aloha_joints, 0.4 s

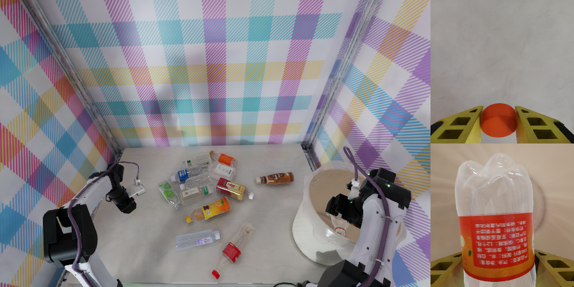R joints -38 82 86 -82 -7 -5, 229 -458 221, 23 -2 -97, -52 -85 -10, 53. L joints 10 107 79 -58 1 55, 354 366 66, 7 -1 -100, -70 -72 -4, 28. Camera -63 -51 888, 70 2 -71, 0 -100 -3
[0.175, 1.867, 1.379, -1.008, 0.021, 0.952, 0.30, -0.663, 1.428, 1.504, -1.440, -0.125, -0.092, 0.56]

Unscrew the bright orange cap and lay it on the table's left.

[0.172, 1.989, 1.331, -0.912, -0.003, 1.000, 0.00, -0.560, 1.560, 1.140, -1.133, 0.188, -0.110, 0.12]
